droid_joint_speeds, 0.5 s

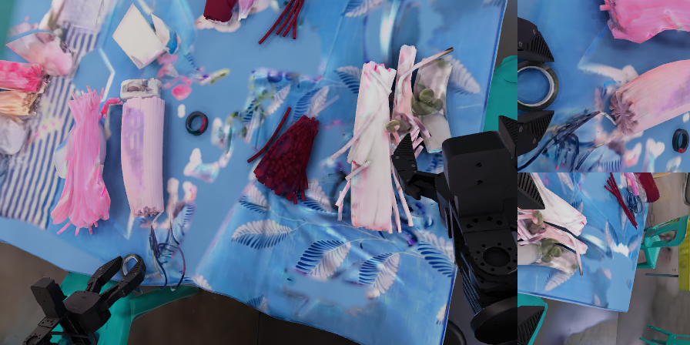R joints 3 -13 -9 -145 -33 82 -10, 484 -230 155, 80 14 -59, 16 -99 -1, 108. L joints 66 25 42 -136 42 37 -8, 235 440 14, 64 0 -77, 0 -100 0, 61. Camera 302 -197 720, 19 41 -89, 7 -91 -40

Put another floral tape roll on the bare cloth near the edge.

[0.00, 0.00, 0.00, 0.00, 0.00, 0.00, 0.00, 0.00, -0.02, -0.04, -0.01, 0.01, -0.05, -0.02, -0.04, 0.16]
